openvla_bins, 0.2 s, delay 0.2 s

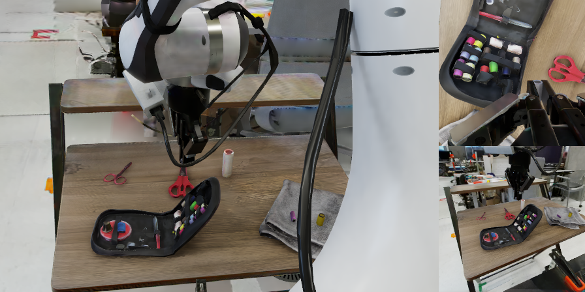R -60 23 1000, -6 83 55, -39 -53 75, 11. Camera 704, 5 -84 -54

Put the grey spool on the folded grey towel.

146 127 132 129 116 119 1
